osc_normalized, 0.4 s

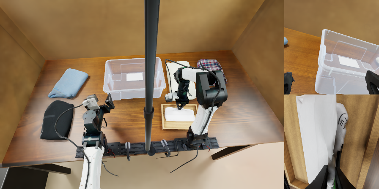R 218 -219 54, -37 3 -93, 92 -7 -37, 9. L 245 238 182, 99 -6 -8, -3 -95 32, 94. Camera -192 36 874, 54 -3 -84, -6 -100 -1

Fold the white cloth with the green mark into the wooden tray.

[-0.003, -0.002, -0.007, 0.000, 0.009, -0.003, 1.00, 0.000, 0.000, 0.000, 0.000, 0.000, 0.000, -1.00]
